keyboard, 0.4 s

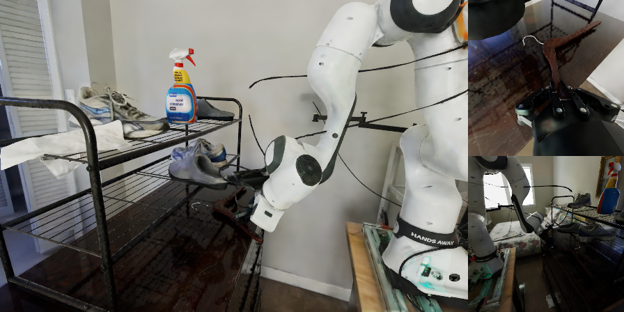R 47 406 658, -36 74 57, 86 2 52, 19. Camera 436, 1 27 96, 100 -5 0

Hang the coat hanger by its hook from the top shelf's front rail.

> d40 r29 w27 k2 e22 j8 x19
